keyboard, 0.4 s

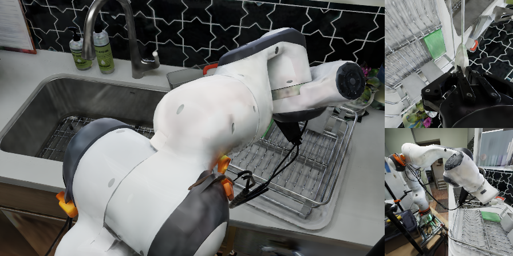R 232 626 709, -16 71 69, -57 -64 52, 14. Camera 848, 0 73 68, 100 0 0

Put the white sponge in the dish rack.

> d29 f31 s19 i2 q1 j1 x14
